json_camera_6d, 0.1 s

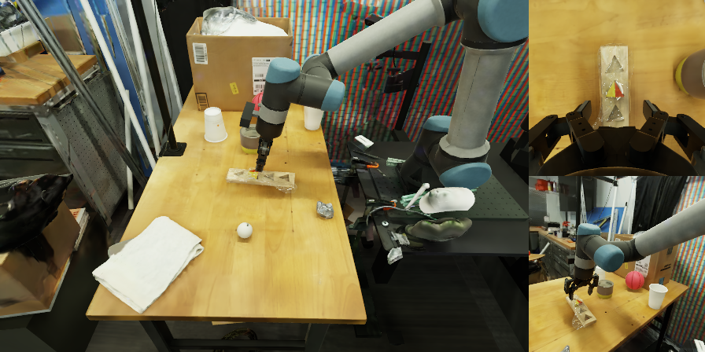R -10 -48 885, -20 72 67, 12 -66 74, 74. Camera 627, 0 -75 -66
{"arm": {"position": [-0.010, -0.048, 0.885], "rotation": [-0.973, -0.229, -0.041, 0.124, -0.660, 0.741], "gripper": 0.074}}

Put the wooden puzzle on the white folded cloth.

{"arm": {"position": [-0.008, -0.040, 0.887], "rotation": [-0.974, -0.223, -0.051, 0.112, -0.659, 0.744], "gripper": 0.074}}
